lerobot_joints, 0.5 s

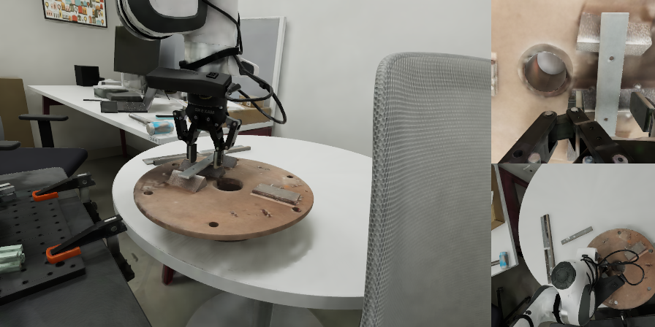R joints -10 1 5 -156 2 158 -43, 398 -36 109, 0 2 -100, -58 81 2, 47. Camera 150 -499 298, 57 75 -34, 81 -58 9
{"j1.pos": -10.4, "j2.pos": 0.9, "j3.pos": 4.6, "j4.pos": -156.3, "j5.pos": 2.0, "j6.pos": 157.7, "j7.pos": -42.8, "grip.pos": 56}

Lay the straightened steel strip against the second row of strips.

{"j1.pos": -10.5, "j2.pos": 0.7, "j3.pos": 4.7, "j4.pos": -156.8, "j5.pos": 0.2, "j6.pos": 158.1, "j7.pos": -41.5, "grip.pos": 4}
